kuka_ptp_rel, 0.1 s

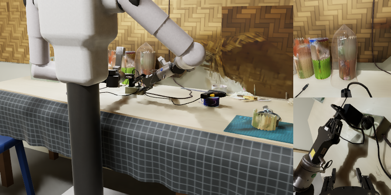R joints 25 44 -46 -83 68 49 37, 375 -50 76, -1 86 -50, 47 -44 -76, 47. L joints -6 10 56 -85 -18 -6 59, 478 52 105, 98 13 -14, 13 -99 -1, 6. Camera -920 -738 408, 87 43 -26, 44 -90 0

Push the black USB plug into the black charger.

R: GRIP(48.0)
L: PTP_REL {A1 0.45, A2 -0.27, A3 -0.63, A4 0.01, A5 0.67, A6 0.11, A7 -0.45}
L: GRIP(0.0)
